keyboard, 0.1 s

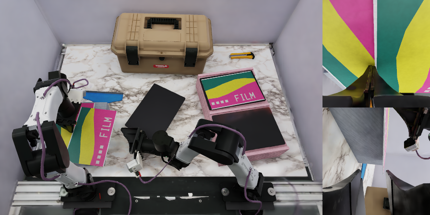R -144 877 366, -97 15 21, -14 -99 4, 44. L -356 855 384, -2 100 3, 99 3 -13, 0. Camera 960, 0 87 49, 100 0 0

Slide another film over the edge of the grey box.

R> w1
